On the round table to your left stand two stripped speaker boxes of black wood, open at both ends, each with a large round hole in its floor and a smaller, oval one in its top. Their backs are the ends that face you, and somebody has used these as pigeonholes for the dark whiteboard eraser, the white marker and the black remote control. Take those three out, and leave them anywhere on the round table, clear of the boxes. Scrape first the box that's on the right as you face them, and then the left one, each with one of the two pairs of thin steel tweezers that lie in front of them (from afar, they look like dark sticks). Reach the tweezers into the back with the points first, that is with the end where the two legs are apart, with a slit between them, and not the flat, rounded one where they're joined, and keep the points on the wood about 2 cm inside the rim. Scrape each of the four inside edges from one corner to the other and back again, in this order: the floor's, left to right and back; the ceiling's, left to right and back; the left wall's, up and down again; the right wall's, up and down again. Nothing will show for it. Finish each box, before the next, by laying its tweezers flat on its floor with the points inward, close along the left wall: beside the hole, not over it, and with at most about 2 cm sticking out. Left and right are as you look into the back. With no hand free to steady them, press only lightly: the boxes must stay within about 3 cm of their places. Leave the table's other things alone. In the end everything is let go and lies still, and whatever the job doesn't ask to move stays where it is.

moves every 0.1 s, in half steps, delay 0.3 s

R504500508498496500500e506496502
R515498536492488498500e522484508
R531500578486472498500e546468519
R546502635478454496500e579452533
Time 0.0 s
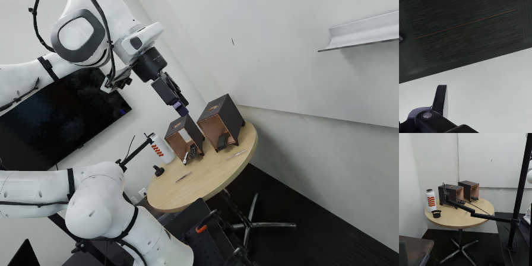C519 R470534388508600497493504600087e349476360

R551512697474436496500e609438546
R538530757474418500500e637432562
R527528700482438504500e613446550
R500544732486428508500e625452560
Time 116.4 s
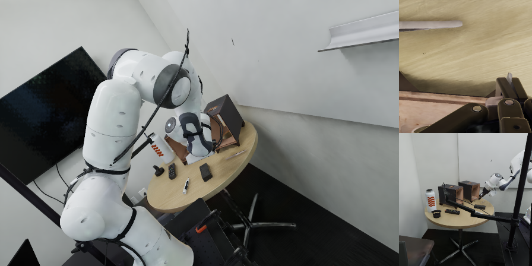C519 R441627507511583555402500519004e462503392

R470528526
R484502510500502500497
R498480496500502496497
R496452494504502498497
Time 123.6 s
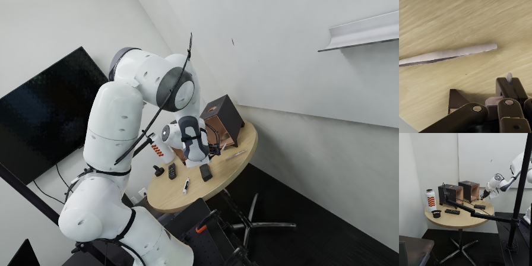C519 R447629502527582551410503543004e464503388

R520512518508498510497
R518512518508496510497
R516492506506498506497
R516472496506498502497
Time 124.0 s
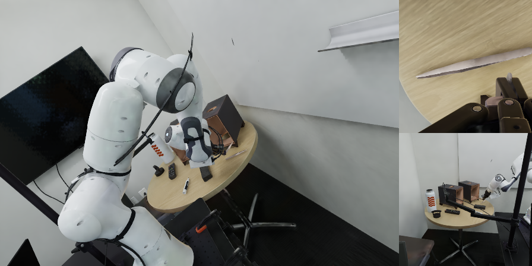C519 R454631499533581548415503552004e464504387

R512448494506500500497
R506424492508502502497
R504402494510502498497
R502386496512500496497
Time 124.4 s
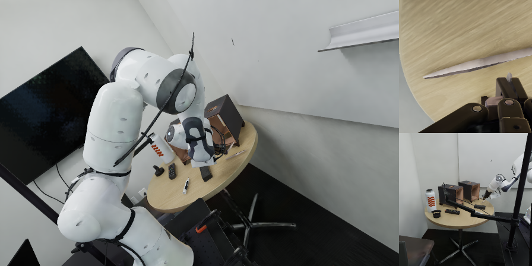C519 R456631499532581549415502553004e465503385

R502378496514500494497
R500374496514500494497
R500376498514500494497
R498380498514500494497
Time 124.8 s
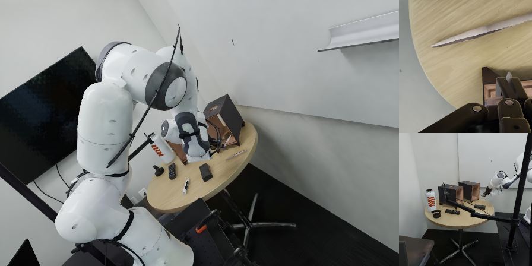C519 R457619498534579551416501554004e461497379

R498392502514500496497
R498402502512500496497
R498428504510500498497
R500446506508500500497e470474482
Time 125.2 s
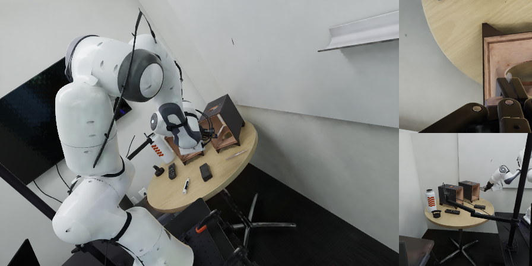C519 R457605498537575555416502554004e455487374

R504480524510498504497e508506498
R507502542512496506497
R509534542508494508497
R509558544504494510497
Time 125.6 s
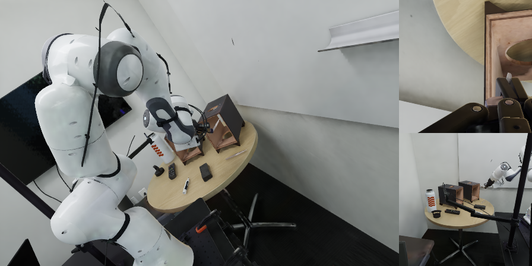C519 R457596497540572557416504554004e447480371

R509550542504496510497
R507558542504498512497
R505566540502496512497
R505566538502496510497
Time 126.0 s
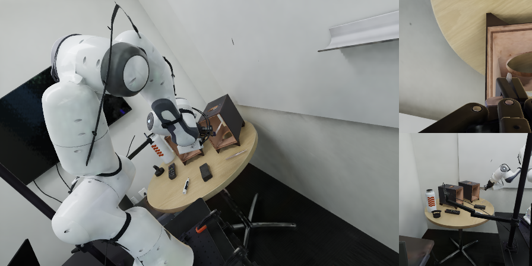C519 R457602497539573556415505553004e450483374

R503576538500496510497
R503584538500496510497
R501576538500496510497
R501582538500494510497
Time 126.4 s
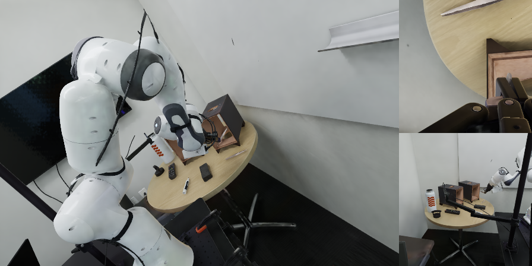C519 R458612497537576553416504554004e456489378

R501586538498494510497
R501582536498494510497
R499576536498494508497
R497552536502496508497
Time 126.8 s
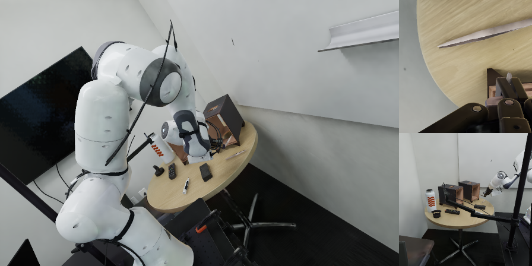C519 R458623497535579550416503554004e461497382

R495532534504496506497
R483504546510486504497
R473484560514478504497
R461476583518468502497
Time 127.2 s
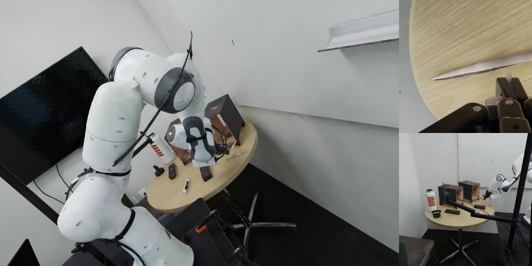C519 R458632498533581548416503554004e465503385

R454472603520464500497
R452474609520464500497
R461484589516472502497
R467496581512476504497
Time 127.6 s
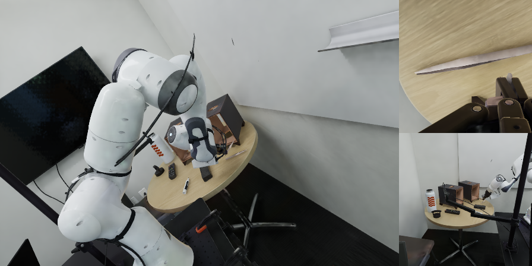C519 R455631502530580553412502547004e465505386

R475502570510480504497
R479506566508482506497
R481510562506484506497
R483512556506484506497
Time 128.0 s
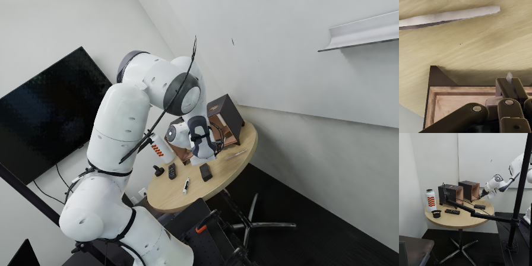C519 R450628512525576560407502537004e466508391

R485514548504486506497
R487516542504488506497
R489516538502490506497
R489516538502490506497
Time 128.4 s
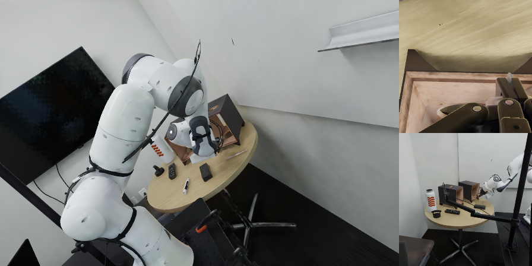C519 R448627517523575562405502532004e466510393

R489516536502490506497
R490514530502492506497
R492514524502492506497
R494514518500494506497
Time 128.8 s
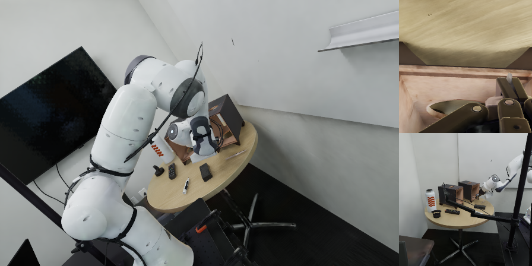C519 R447628521521575563404502529004e466512396

R496514516500494506497
R496514516500494508497e512532504
R494514516502494508497
R496514516502496506497
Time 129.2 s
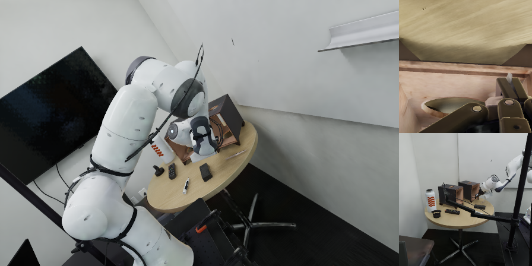C519 R446628522521574563404503528004e466512397

R496512510
R496508508
R498502504
hold
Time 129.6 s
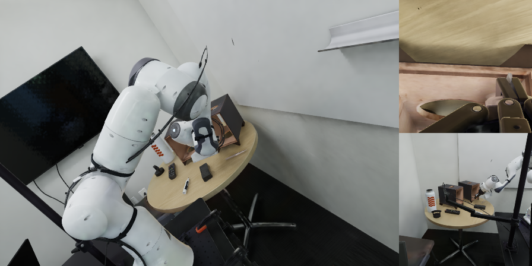C519 R446629523518575564404501527004e466514397

R502494500
R502492498
R502492498
R502492498
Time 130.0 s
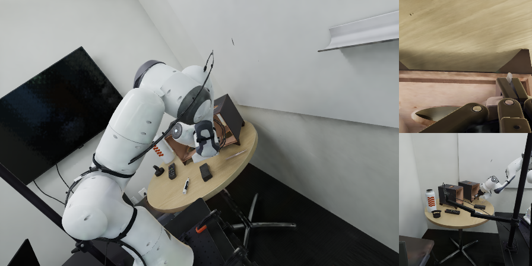C519 R446631524516575564403499526004e468518397

R500492498
R500494498
R500494498
R500494498
R502494498
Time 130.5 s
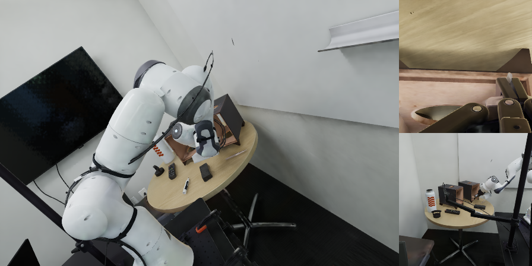C519 R446630524516575564403499525004e468518397

R500494496
R500496496
R498498496
R498500496
